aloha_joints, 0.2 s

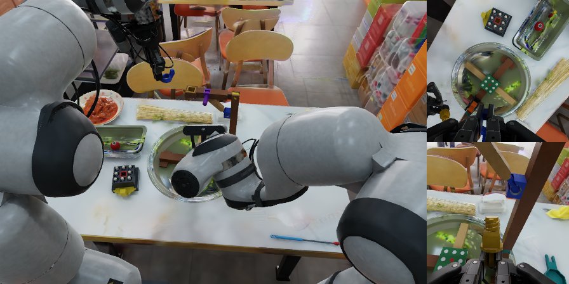R joints 20 -2 26 -142 -87 137 115, 468 32 226, 81 -15 -56, -6 -98 18, 15. L joints -11 0 6 -96 -4 94 -128, 549 218 428, -3 -5 -100, 84 54 -6, 9. Camera -120 -2 952, 63 5 -78, 8 -100 0
[-0.185, -0.008, 0.099, -1.675, -0.068, 1.644, -2.227, 0.10, 0.354, -0.042, 0.452, -2.473, -1.516, 2.395, 2.014, 0.17]

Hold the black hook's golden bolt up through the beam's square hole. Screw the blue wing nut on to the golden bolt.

[-0.213, 0.027, 0.071, -1.575, -0.032, 1.572, -2.358, 0.00, 0.380, 0.064, 0.479, -2.387, -1.673, 2.250, 2.186, 0.01]
